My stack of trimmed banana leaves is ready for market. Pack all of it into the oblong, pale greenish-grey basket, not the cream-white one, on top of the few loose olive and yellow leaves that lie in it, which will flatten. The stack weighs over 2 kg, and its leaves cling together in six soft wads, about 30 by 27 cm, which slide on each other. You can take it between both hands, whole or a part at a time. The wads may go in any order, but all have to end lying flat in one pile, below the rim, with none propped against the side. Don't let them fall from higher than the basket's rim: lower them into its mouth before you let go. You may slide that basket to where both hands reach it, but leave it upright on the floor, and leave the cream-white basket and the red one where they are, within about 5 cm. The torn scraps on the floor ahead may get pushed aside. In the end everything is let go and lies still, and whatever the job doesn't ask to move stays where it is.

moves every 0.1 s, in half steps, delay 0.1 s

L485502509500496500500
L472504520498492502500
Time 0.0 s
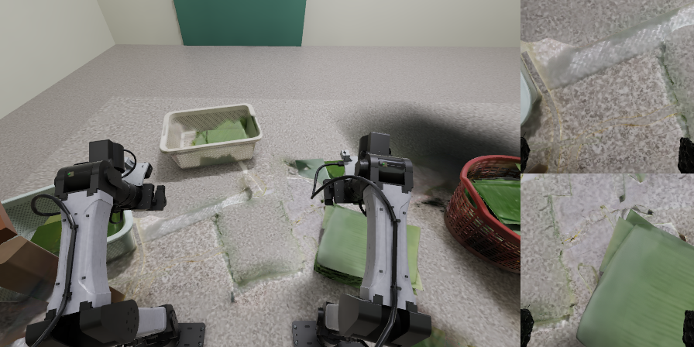C546 R559633356501588547600499500094 L419634351497590544600500505094

L432516550496482504500
L400524576497474508500
L369534597499466510494
L358542606501464514494
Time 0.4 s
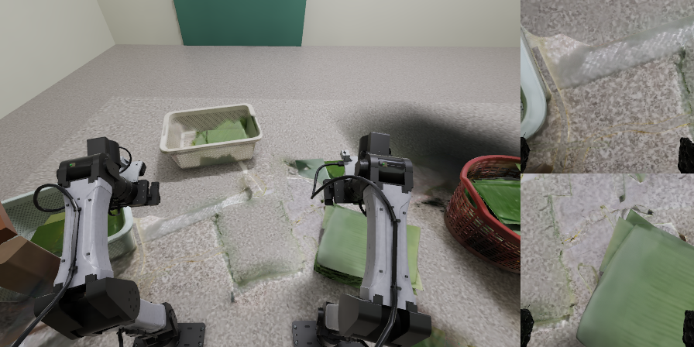C546 R559633356501588547600499500094 L407641359492592537599502517092

L356550604503460516493
L360554604503458518500
L375554590503458518494
L388552581505458516500
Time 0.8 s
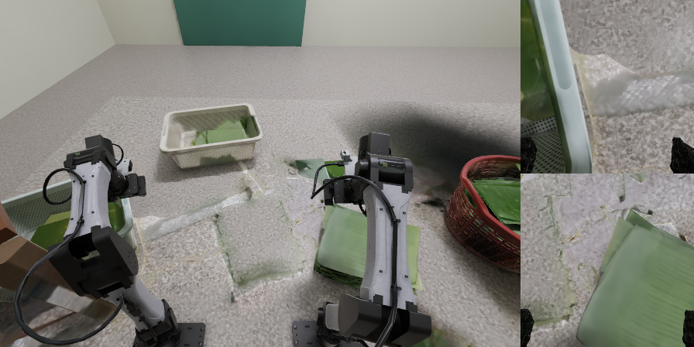C546 R559633356501588547600499500094 L385655375479593530593509536082

L416536555505466514495
L439520537507472511500
L462498521507480509500
L473488514509486507500
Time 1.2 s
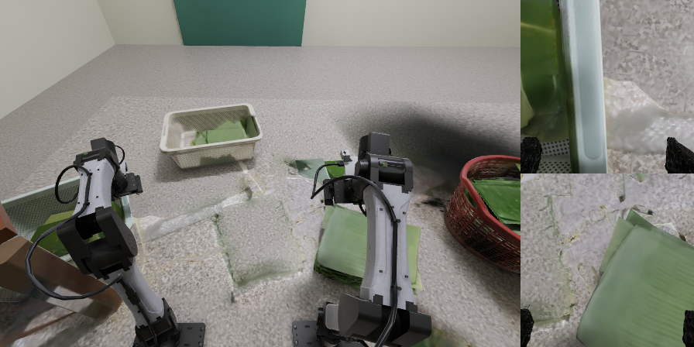C546 R559633356501588547600499500094 L378661380473592527588513546079

L481488512506490506500
L483492509504492504500
L485492507504494504500
L487494507504494504500
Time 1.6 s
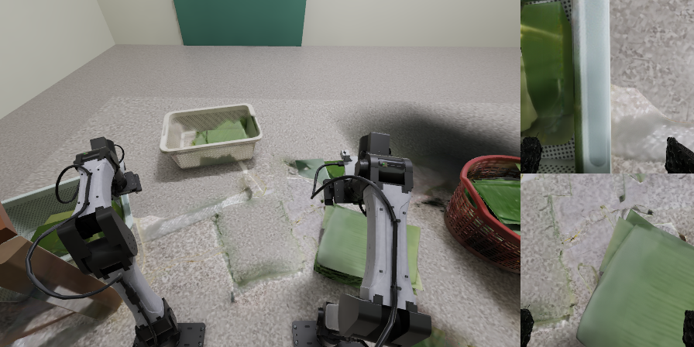C546 R559633356501588547600499500094 L377660381471592528587513547079

L488496505502496502500
L490498505
L494498502
hold
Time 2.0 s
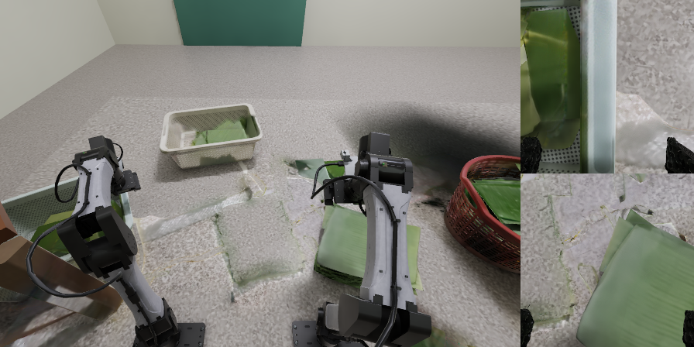C546 R559633356501588547600499500094 L375659382470591528586513549079

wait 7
L496514502
L493528507
L485550515500500500495
L480570522500500500495
L478582524498500500492
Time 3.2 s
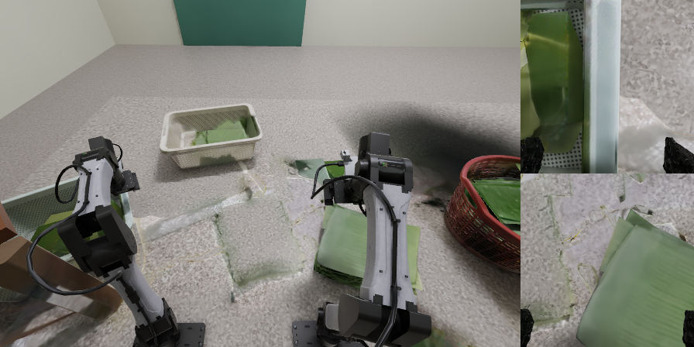C546 R559633356501588547600499500094 L374665383469591528586513550073

L476580526498502500494
L480562524500502502481
L483548517502502502483
L489532511502502502460
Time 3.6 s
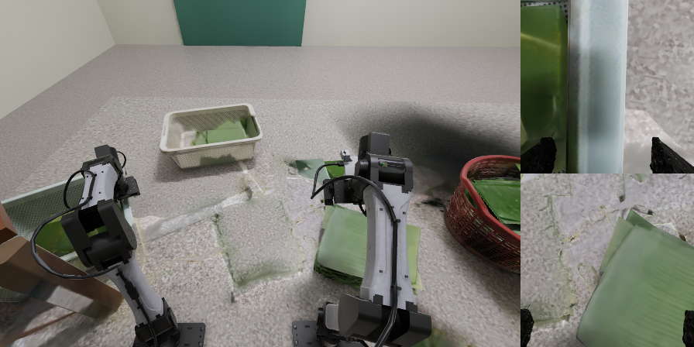C546 R559633356501588547600499500094 L371673386470591527585513551053

L494522506502504502460
L496520504500504500464
L502520504502502498472
L504520504502500496473
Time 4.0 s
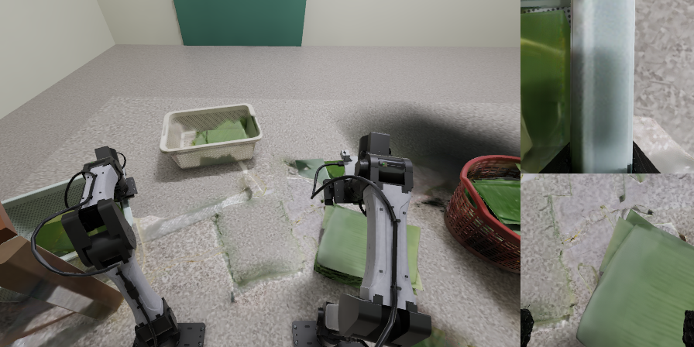C546 R559633356501588547600499500094 L370673386467591527585516550029

L504520504502500496473
L506520504
L506520504
L508518501
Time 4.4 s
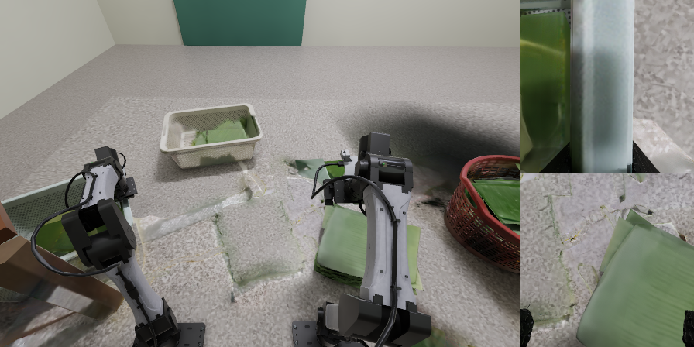C546 R559633356501588547600499500094 L369673386466590528585517550029

L508518499500502494490
L508518499500502494490
L508518499500502494490
L510518499500502494490
L510518499500502494490
L508518499500502494490
L510518499500502494490
L514516499500502494490
L518512499
L532504499500504496490
L544500498500506496490
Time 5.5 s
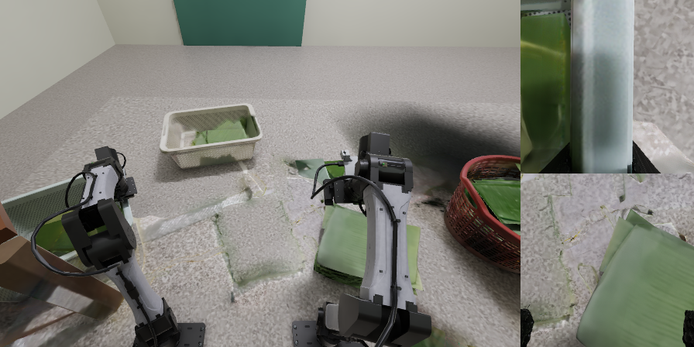C546 R559633356501588547600499500094 L369673387466590528585517550029

L562498497498508496490
L580498496498512496490
L608498495496516494490
L626498494496520494490
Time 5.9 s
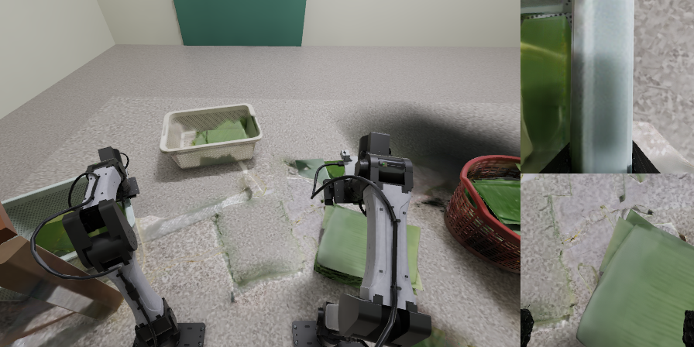C546 R559633356501588547600499500094 L375673387465589530586518548029

L640498495495522492490
L648498492495522492490
L652496492495522492490
L656496490497520492490
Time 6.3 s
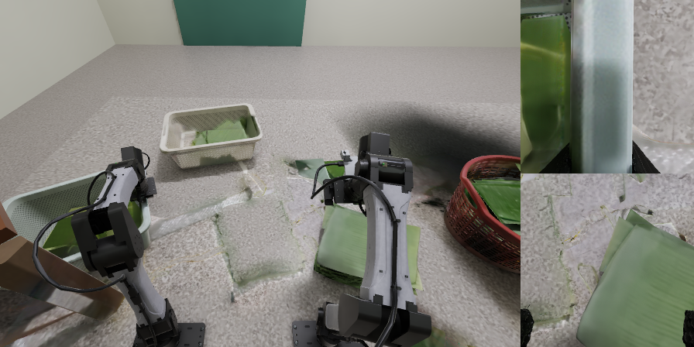C546 R559633356501588547600499500094 L391673389467589532590518540029

L657496485497520492490
L655496484495518492490
L653496482495516492490
L649496480495514492490
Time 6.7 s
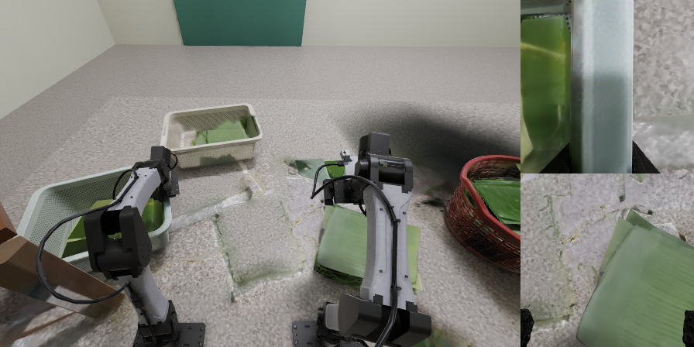C546 R559633356501588547600499500094 L413673390470589536593518532029

L649494476496512494490
L646494472496512494490
L644494472494510494490
L641494477494508494490
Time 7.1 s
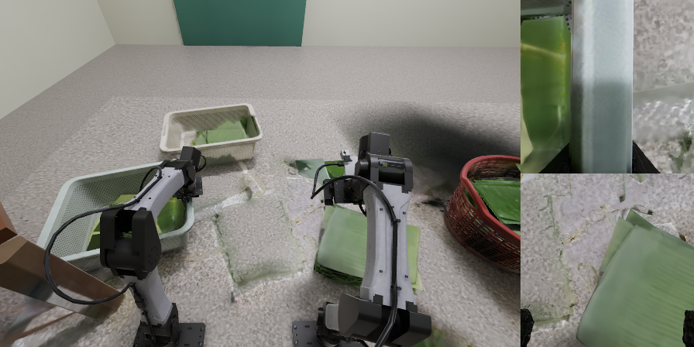C546 R559633356501588547600499500094 L434673390473588538595518524029

L637494481494506494490
L636492489496506494490
L634492489498506494490
L632492489498504496490
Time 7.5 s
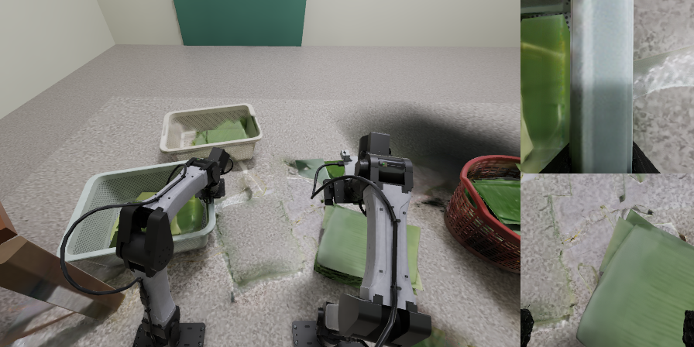C546 R559633356501588547600499500094 L455673390476589539596518519029

L623492488498504496490
L613492487
L595492486498502496490
L583492485
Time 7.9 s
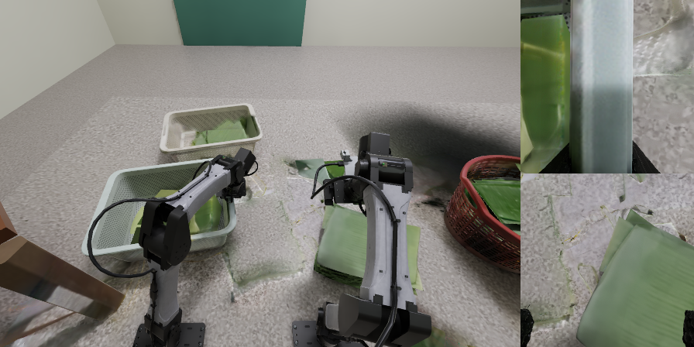C546 R559633356501588547600499500094 L473673391477589540597518516029

L569494484496502496490
L561494485
L549494486
L541494485
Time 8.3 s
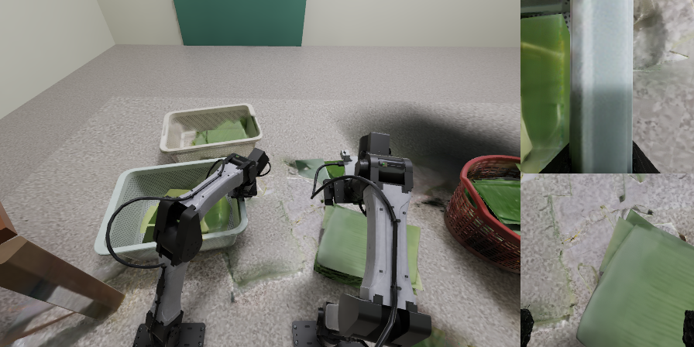C546 R559633356501588547600499500094 L480673391477589539597518516029

L531494483
L527494484
L523494484
L523494484
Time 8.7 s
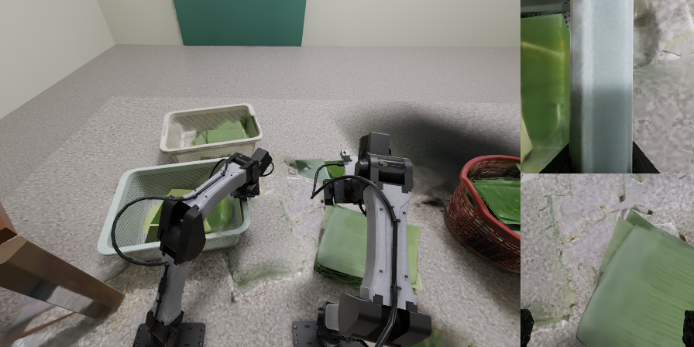C546 R559633356501588547600499500094 L480673391477589539597518516029

L523494482
L523494482
L519494484
L511494489
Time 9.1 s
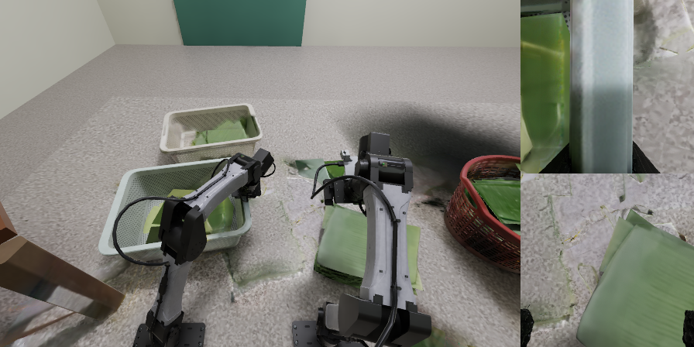C546 R559633356501588547600499500094 L483673390478589539597518515029

L504494496
L498494500
L498492502
L500492502
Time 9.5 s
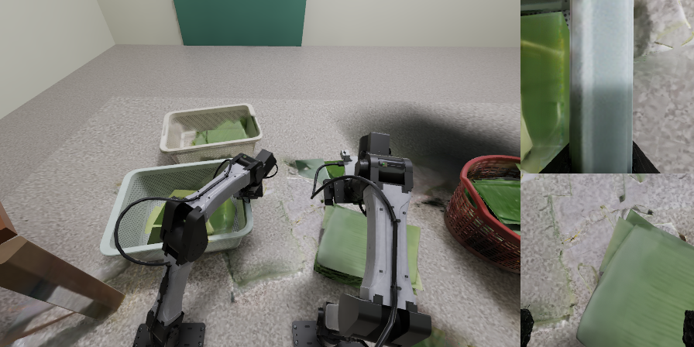C546 R559633356501588547600499500094 L484673389478590538597518515029

L500492502
L498494504
L498494502
L498496502
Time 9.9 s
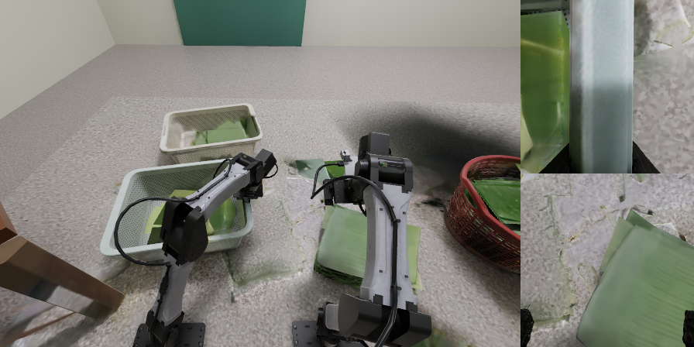C546 R559633356501588547600499500094 L484673389478590538597518515029

L498496502
L498496502
L498496502
L498496502
L500496502
L500496500
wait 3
L500498500502500500540
L500500502502500500540
R504500498 L498500502502500502540
R508500497500502502500 L494500502502500504528
R520502494500504506500 L494488496502500504523
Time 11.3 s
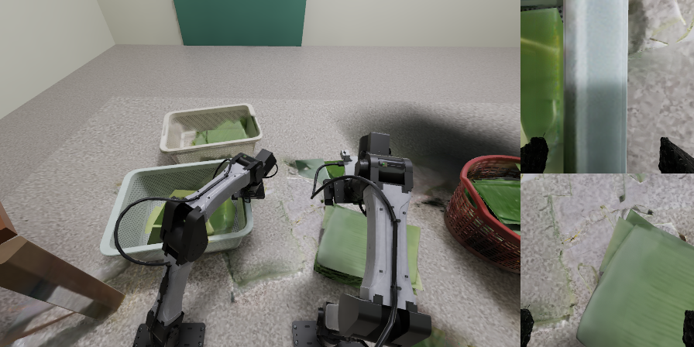C546 R559633356501588547600499499094 L484673388480591537598516515084

R531502489503506510500 L495476492502500504510
R545508484503506514500 L496456480
R549512482503504518500 L495442466
R558518477506504524500 L502436450498502506500
